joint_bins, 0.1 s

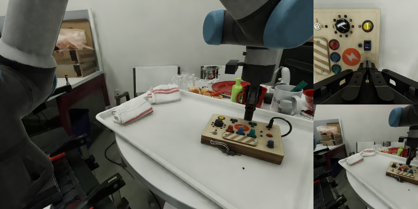R joints -213 -59 103 -133 -90 219, 576 -209 68, -1 1 -100, 95 31 -1, 1. Camera 80 -363 313, 59 70 -40, 75 -66 -6

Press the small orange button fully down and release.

128 128 128 128 128 128 0
